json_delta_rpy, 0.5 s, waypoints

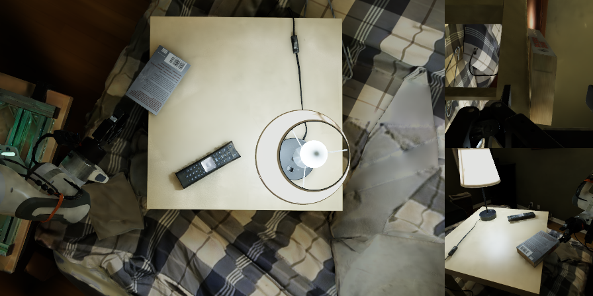R 338 311 443, 34 94 0, 1 0 100, 79. Camera 651 227 1895, -1 5 -100, 95 33 0

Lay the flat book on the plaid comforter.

{"arm": {"position": {"x": 12.2, "y": 41.2, "z": 5.0}, "rotation": {"roll": 0.0, "pitch": -0.2, "yaw": 0.1}, "grip": 0.81}}
